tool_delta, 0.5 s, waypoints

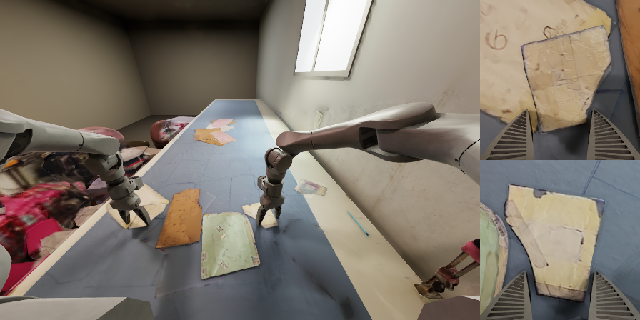R 134 598 467, -1 100 0, 91 1 41, 96. L -476 597 455, 0 100 0, 100 0 -8, 91. Base. Camera 611, 0 50 87, 100 0 0

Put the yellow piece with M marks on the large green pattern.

R500501500500500500501 L499501501500500500496 B500500500
